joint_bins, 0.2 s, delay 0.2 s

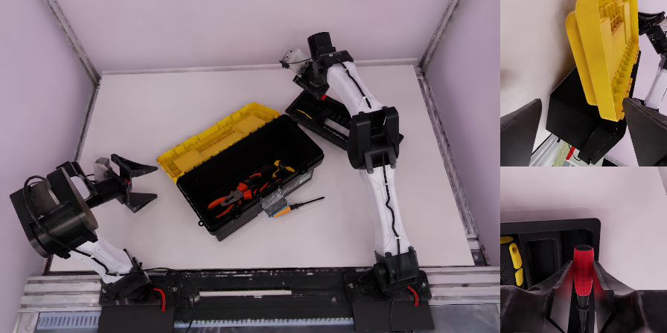R joints 13 148 138 -49 -4 -43, 591 -183 66, 50 18 -85, 76 -57 33, 22. L joints 33 93 35 -16 62 -31, 277 297 74, 60 -67 -43, 44 -17 88, 88. Camera -199 -9 956, 51 3 -86, -1 -100 -4

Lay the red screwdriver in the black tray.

128 127 126 129 128 128 0 128 128 128 128 128 128 254
